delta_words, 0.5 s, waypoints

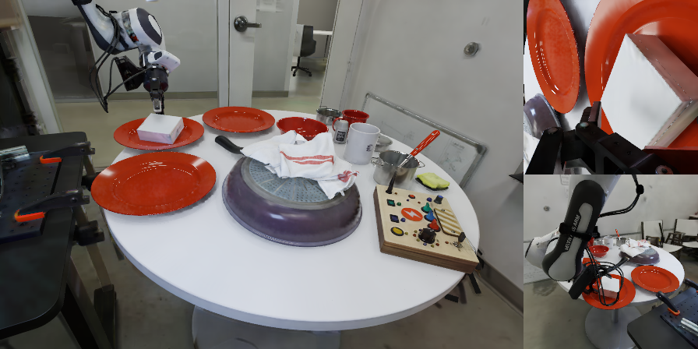R -289 313 803, 23 66 -72, -18 75 63, 88. Camera 365, 4 52 86, 100 -7 0

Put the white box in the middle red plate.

R left 9 down 2 near 1 tipaway 2 tipleft 2 open 1
